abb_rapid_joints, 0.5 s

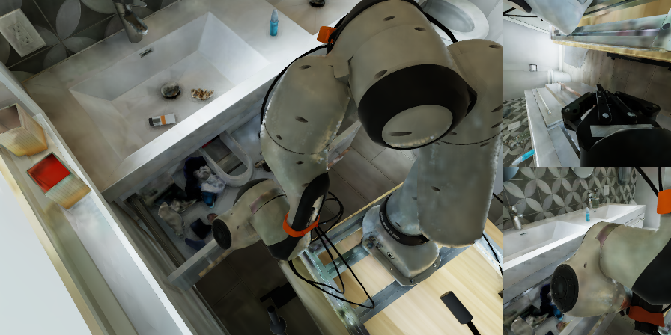R joints 42 24 19 -147 -35 117 79, 170 158 -110, 4 -78 -63, -25 60 -76, 0. Camera -33 451 789, 39 -22 -89, -49 -87 0
MoveAbsJ [41.9,24.4,19.4,-146.5,-35.3,117.4,79.3], vmax, fine, tool0;
g_MoveTo 0.1;

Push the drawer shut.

MoveAbsJ [43.6,26.4,17.4,-144.6,-37.3,118.1,81.3], vmax, fine, tool0;
g_MoveTo 0.0;
